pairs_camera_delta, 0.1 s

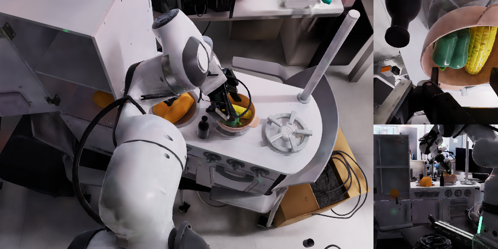R 133 -42 920, 52 52 67, 34 -85 40, 62. Camera 904, 0 -45 -89

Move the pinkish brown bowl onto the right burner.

position x=-15 y=-30 z=-29 rotation rx=-2.0 ry=-8.0 rz=-7.4 grip=-12
